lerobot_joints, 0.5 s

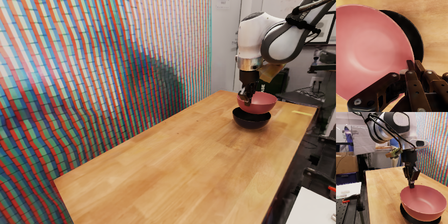R joints 8 8 -6 -140 -22 148 19, 487 -17 147, 2 -22 -98, -2 98 -22, 4. Camera 184 680 460, 70 -56 -43, -65 -75 -8
{"j1.pos": 7.8, "j2.pos": 7.7, "j3.pos": -6.3, "j4.pos": -140.3, "j5.pos": -21.8, "j6.pos": 147.6, "j7.pos": 18.9, "grip.pos": 4}

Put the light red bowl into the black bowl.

{"j1.pos": 8.5, "j2.pos": 10.1, "j3.pos": -5.1, "j4.pos": -136.7, "j5.pos": -18.7, "j6.pos": 144.8, "j7.pos": 19.0, "grip.pos": 0}
